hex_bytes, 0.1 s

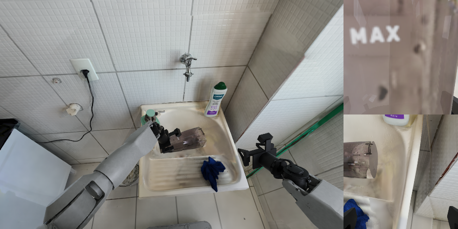R 346 634 284, -22 60 77, 96 1 27, 89. L -7 857 402, 38 92 3, 26 -8 -96, 85. Base. Head -5 55. Camera 783, 1 81 59, 100 -1 0

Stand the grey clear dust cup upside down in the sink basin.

8008008008008008000307FA7FC7F67FC8087FD845800800800800800
